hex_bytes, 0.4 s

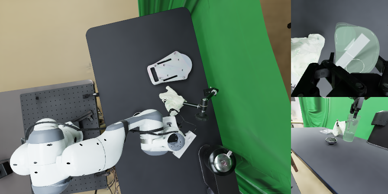R 108 1169 -134, -2 100 1, -63 0 -78, 78. Camera 1379, 0 100 4, 100 0 0

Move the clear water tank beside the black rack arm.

8058018A18008008008E1
